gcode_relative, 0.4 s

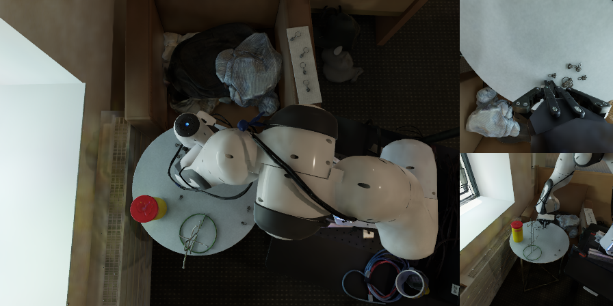R 534 -41 -71, -1 0 -100, 88 47 -1, 11. Camera 370 111 1011, 4 -15 -99, -96 -29 0

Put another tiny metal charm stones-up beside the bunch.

G91 G1 X0.1 Y-0.1 Z0.8 A-0.1 B-0.1 C-0.1 S0.3
